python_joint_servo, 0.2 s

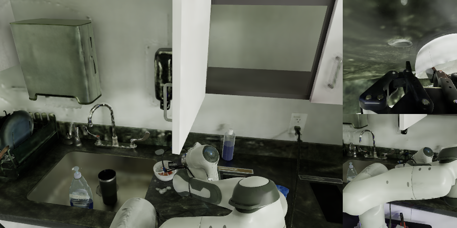R joints 83 -75 -111 -130 -80 163 2, 599 -83 39, 60 43 -68, -40 89 21, 34. Camera -404 -139 835, 89 7 -45, 7 -100 0
arm.servo_j([1.454, -1.304, -1.936, -2.271, -1.399, 2.842, 0.032])
arm.gripper.move(0.034)

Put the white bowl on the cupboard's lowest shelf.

arm.servo_j([1.439, -1.311, -1.929, -2.275, -1.391, 2.839, 0.013])
arm.gripper.move(0.000)
